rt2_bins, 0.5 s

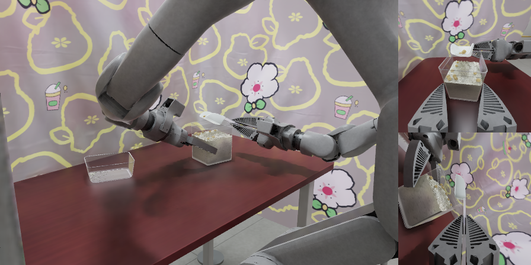R 442 -305 114, 100 2 5, -4 -46 89, 6. L 472 -171 53, -8 -86 -50, -100 9 0, 106. Camera -353 692 438, 67 -69 -27, -72 -70 0

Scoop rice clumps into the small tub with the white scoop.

0 128 128 130 120 129 127 255 128 128 128 128 128 128 116
